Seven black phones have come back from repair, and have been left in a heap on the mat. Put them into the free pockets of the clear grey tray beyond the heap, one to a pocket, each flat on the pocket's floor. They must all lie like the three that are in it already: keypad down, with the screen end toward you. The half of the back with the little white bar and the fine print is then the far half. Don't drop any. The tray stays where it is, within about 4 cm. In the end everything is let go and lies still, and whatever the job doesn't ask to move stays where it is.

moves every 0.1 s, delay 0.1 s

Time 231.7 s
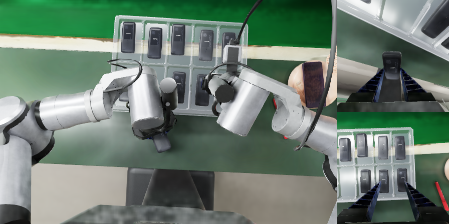C587 R543688289503593538600500493067e598618237 L495695248505596473593505536047e429623251

L494500526503506500490
L493500530502511500490
L493499540503512500490
L497499524502506500490
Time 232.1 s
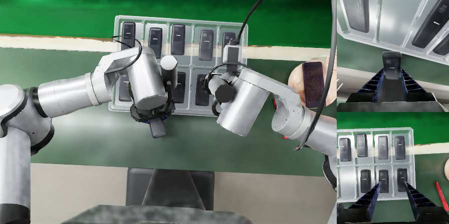C587 R543688289503593538600500493067e598618237 L493695259502597475597504522047e432618256

L496500524502506500490
L494502531502510499490
L493502536503510499490
L496501524502506500490
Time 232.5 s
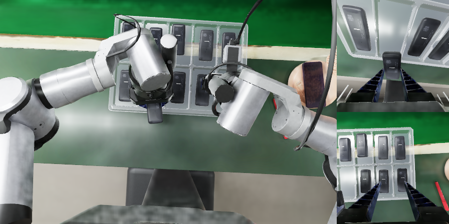C587 R543688289503593538600500493067e598618237 L491696272500597478600502508047e436615259

L498501519501504500490
L497502518500505500490
L497502518500505501490
L498501515500504501490
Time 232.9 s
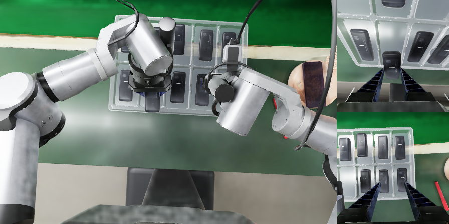C587 R543688289503593538600500493067e598618237 L490697278499597478600502502047e439613261

L498501512501503500490
L498501510
L499500509501502500490e506493504
L499500509500503500490e508493505
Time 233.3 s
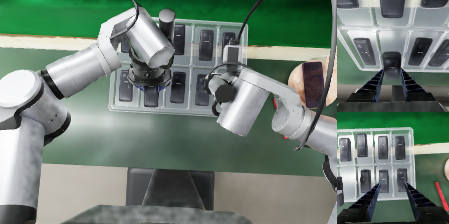C587 R543688289503593538600500493067e598618237 L489698282498598478600502498047e442612262

L498500510
L499500509501502501490
L500499506
L500499504
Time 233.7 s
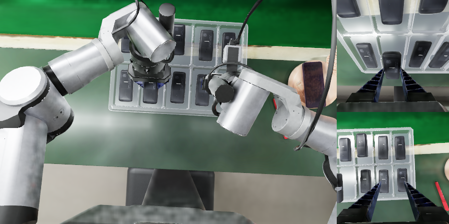C587 R543688289503593538600500493067e598618237 L489698285497597478600502495047e445611263

L500499502
L501499502
L501499502
L501499502
hold
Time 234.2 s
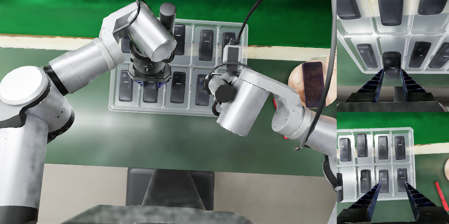C587 R543688289503593538600500493067e598618237 L489698285496598478600502495047e446611263

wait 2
L500508503
L501514504
L500515504
L499512503500500500490
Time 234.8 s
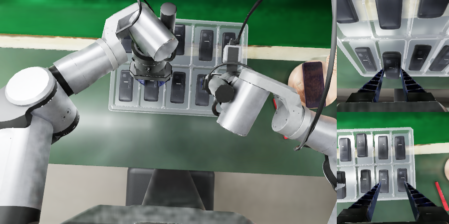C587 R543688289503593538600500494067e598618237 L489701287497598479600502494047e448611263

L499507501
L499507499
L499508499
L499509499
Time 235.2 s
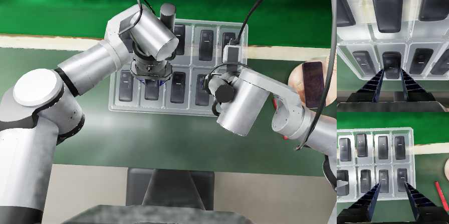C587 R543688289503593538600500494067e598618237 L489704288497598479600502494047e450612262

L499508499
L499508498
L499507498
L499504498500500500514
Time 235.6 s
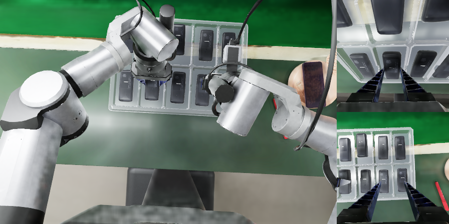C587 R543688289503593538600500494067e598618237 L489707288497598479600502494047e452613262

L499502499500500500509
L499501499500500500506
L499501499
L499501498
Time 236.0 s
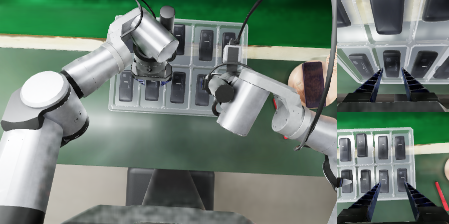C587 R543688289503593538600500494067e598618237 L490708288497598480600502494056e452613261

L499501499
L499501499
hold
hold
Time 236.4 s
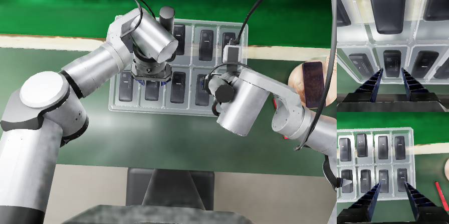C587 R543688289503593538600500494067e598618237 L489708288497598480600502494056e451613262

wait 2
L497482500
L494463500
L479460502500500499512
L465466502500501499512
L465479500500500500508
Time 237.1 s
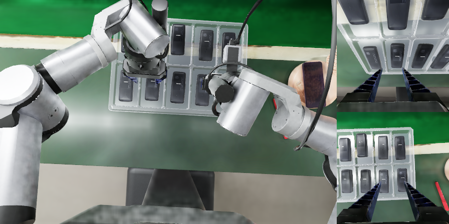C587 R543688289503593538600500494067e598618237 L482696288497598479600502494063e441609263

L480488499
L487493498
L488494500
L491495499
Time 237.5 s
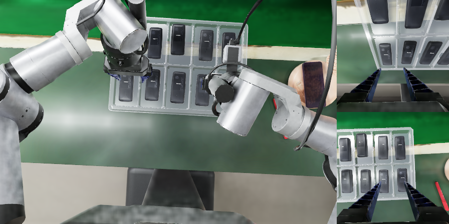C587 R543688289503593538600500494067e598618237 L473691288497598480600502494067e431606263

L493495499
L494496499
L494496500
L493496500
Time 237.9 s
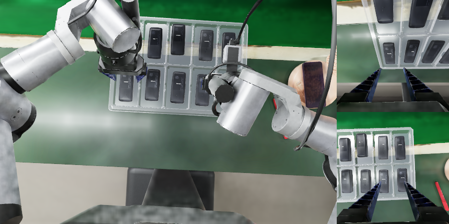C587 R543688289503593538600500494067e598618237 L470689288497598480600502494067e428605262

L493496500
L496498499
Le498494502
Le500494502
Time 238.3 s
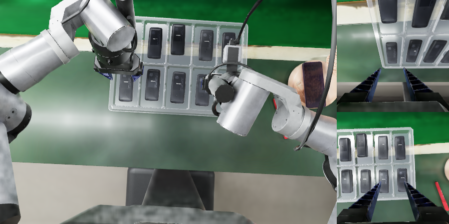C587 R543688289503593538600500494067e598618237 L468689288497598479600502494067e426604262

L500498502
L501498501
hold
hold
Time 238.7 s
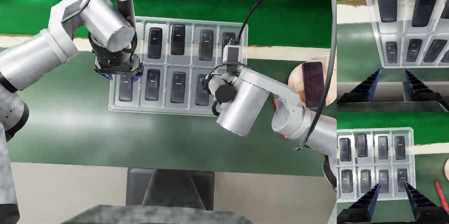C587 R543688289503593538600500494067e598618237 L468689288497598479600502494067e426603263

hold
hold
hold
hold
